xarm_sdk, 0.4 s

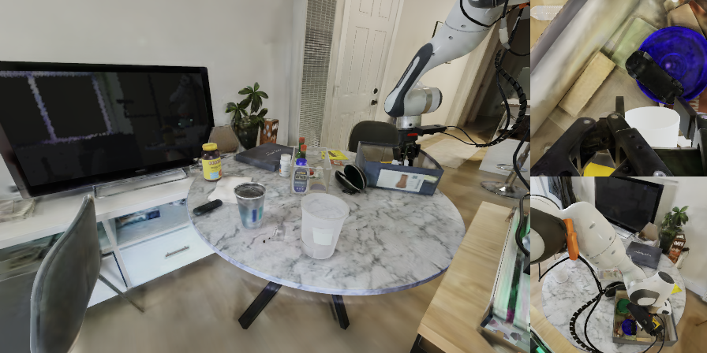R 412 -402 63, -23 6 -97, 32 95 -2, 50. Camera 146 637 430, 69 -58 -43, -64 -77 0
arm.set_servo_cartesian([411.8, -402.1, 63.2, -178.9, -13.4, 160.8])
arm.set_gripper_position(482)

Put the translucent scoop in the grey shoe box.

arm.set_servo_cartesian([418.6, -406.9, 48.0, -179.8, -12.1, 163.8])
arm.set_gripper_position(93)
